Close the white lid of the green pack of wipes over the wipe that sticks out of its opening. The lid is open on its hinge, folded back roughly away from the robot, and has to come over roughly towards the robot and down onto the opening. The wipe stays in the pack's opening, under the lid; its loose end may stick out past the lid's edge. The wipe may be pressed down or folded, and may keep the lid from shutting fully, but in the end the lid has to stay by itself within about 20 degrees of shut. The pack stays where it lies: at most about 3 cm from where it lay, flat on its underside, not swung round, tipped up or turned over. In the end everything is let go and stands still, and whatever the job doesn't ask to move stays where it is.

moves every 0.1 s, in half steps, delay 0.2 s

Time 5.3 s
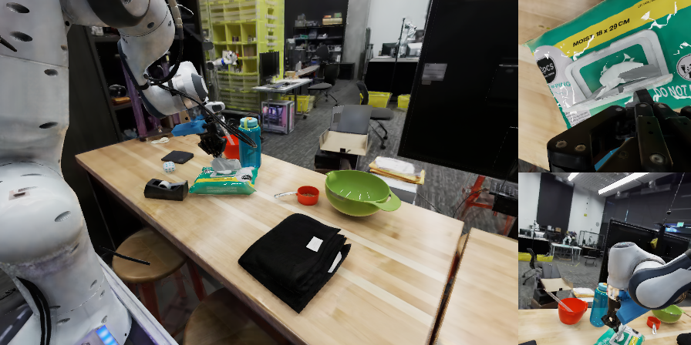C528 R466607461528596496417526549000e437482362

R493508474
R494502477
R496502478
R496502478
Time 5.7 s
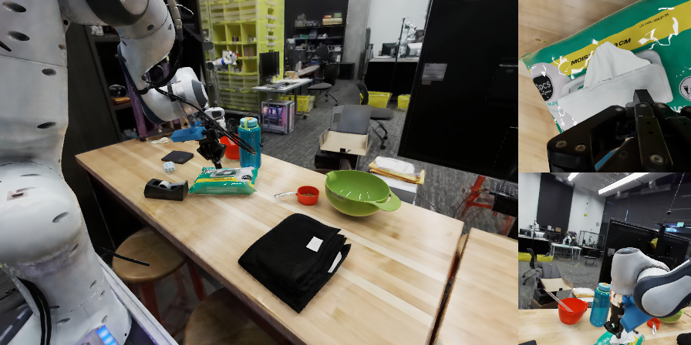C528 R465610459527596497416525548000e437482361

R496502478
R496502478
R495502479
R495502484
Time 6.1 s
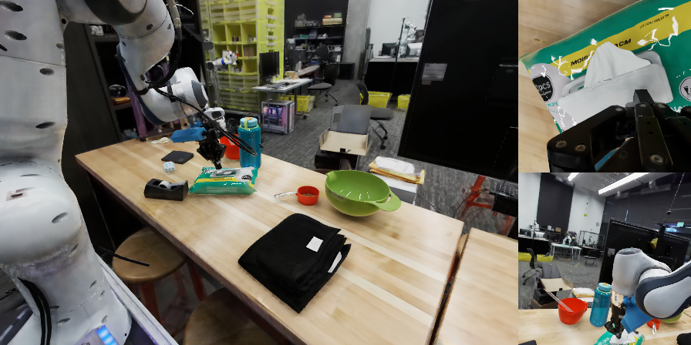C528 R465609459527596499416524549000e437481360

R495504488
R494506495
R495506497
R496506500
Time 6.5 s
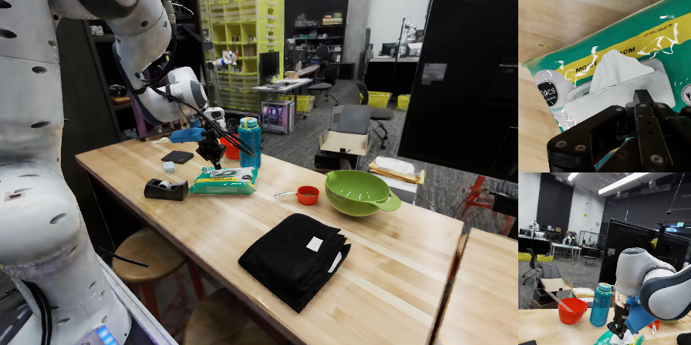C528 R465609457526597499416523548000e436480359

R496506500
R497506501
R497506501
R497506501
R497506501
R497506501
R497506501
R497506501
R497484496
R496464491
R495428484498500499540
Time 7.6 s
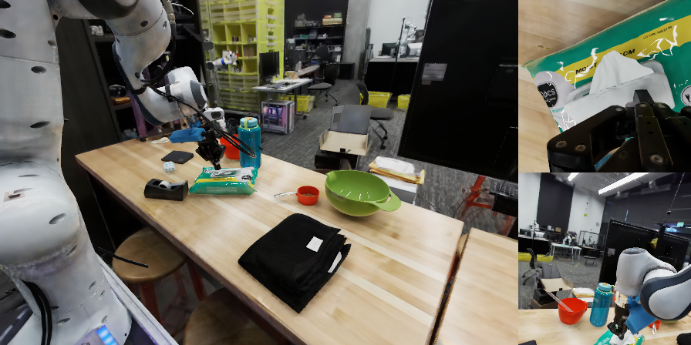C528 R465609456525597499415523548000e435480358

R497394479499500497540
R503366477503500495540
R508348479505498491540
R509364482505498489540
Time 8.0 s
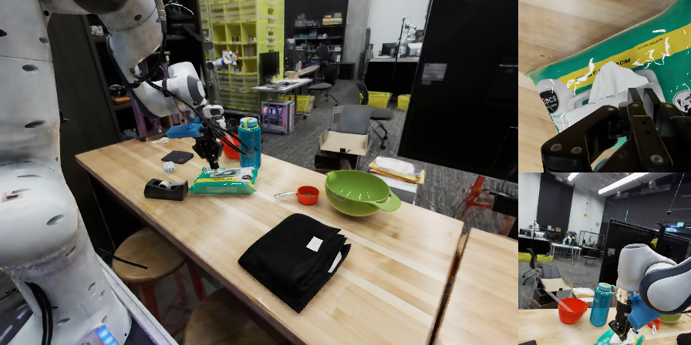C528 R462603453521598496415521548020e432478354

R509386487505498489540
R508420493505498491540
R511446501505498494540
R512460506505498494534
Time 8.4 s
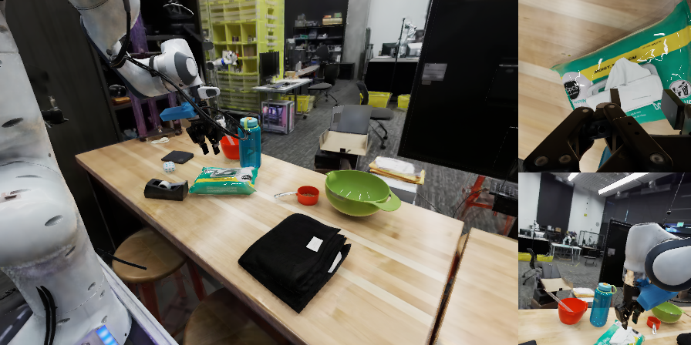C528 R462589450523597496415522548055e424474347

R513466509505500494525
R512466511505500494515
R513464513505500494507
R512466513505500494500
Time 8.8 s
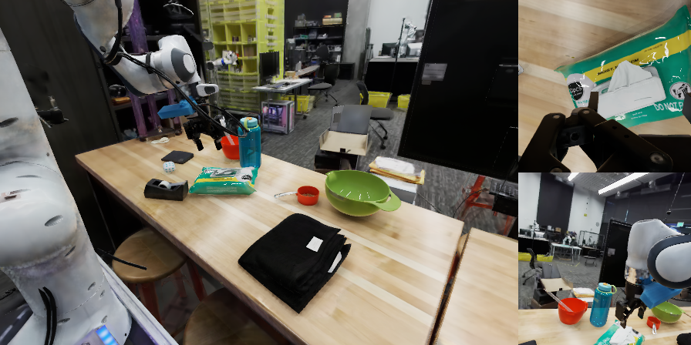C528 R462588449523597496415522548089e422474345

R510472512504498496500
R506482510
R505494507
R503502504
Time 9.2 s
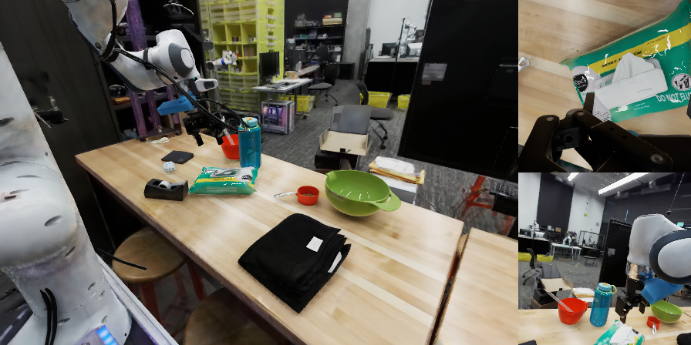C528 R463584450526597498416523548088e421473344

R503506504
R501506503
R501506503
R501506503
R501506503
R501504503
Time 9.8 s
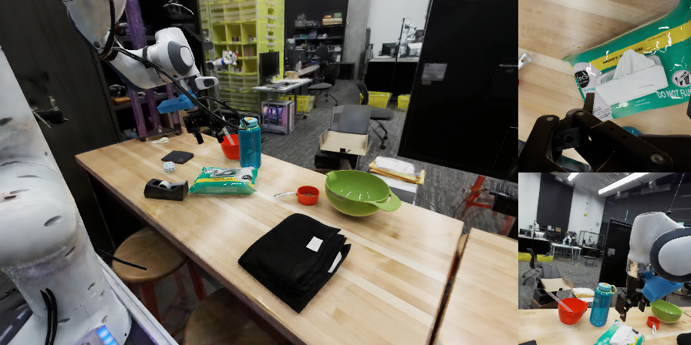C528 R463583451526597498415523548088e421473344

hold
hold
hold
hold
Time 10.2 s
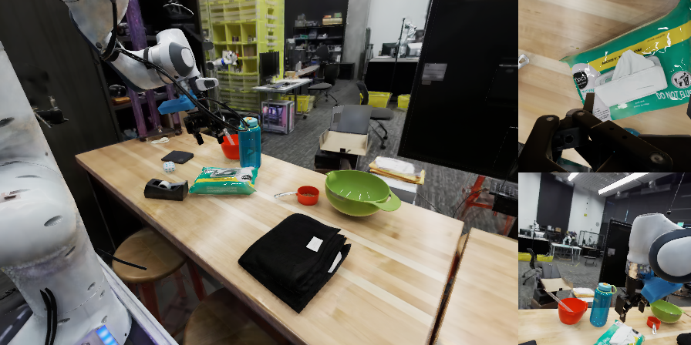C528 R463584451525597498415523548088e421473344

hold
hold
hold
hold
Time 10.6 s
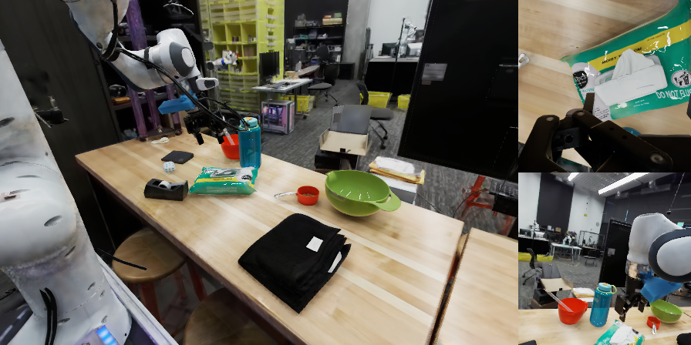C528 R463584451525597498415523548088e421473344

hold
hold
hold
hold
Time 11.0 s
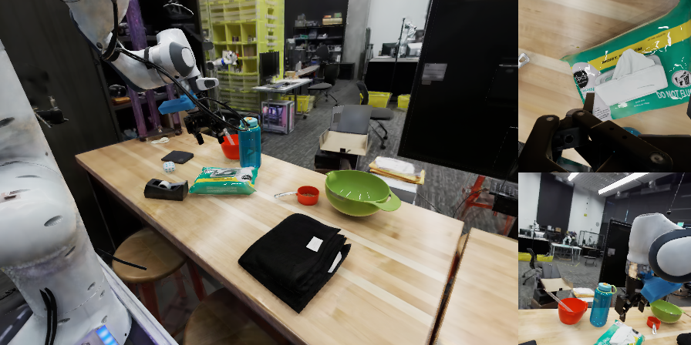C528 R463584451526597498415523548088e421473344

hold
hold
hold
hold
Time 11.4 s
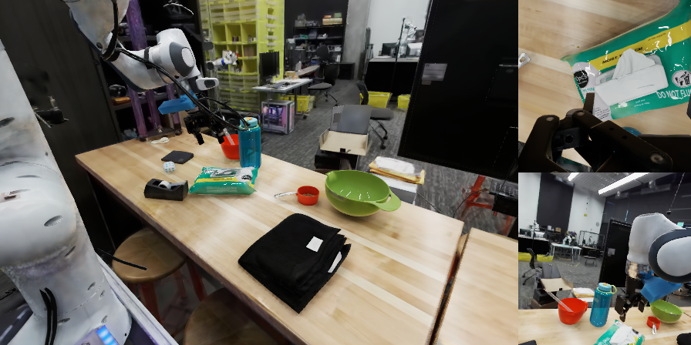C528 R463584451526597498415523548088e421473344

done
